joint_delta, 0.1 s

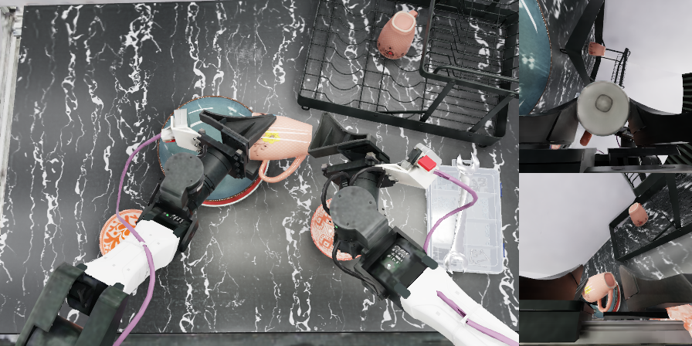R joints 43 82 54 12 52 60, 388 -98 249, 97 -18 -17, -24 -65 -72, 78. L joints -27 104 48 45 11 -96, 418 26 164, 79 -59 -19, 25 3 97, 80. Camera 123 39 1025, 25 0 -97, -1 -100 0

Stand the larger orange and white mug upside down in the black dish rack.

R545490443597509570512 L501478491577517453459
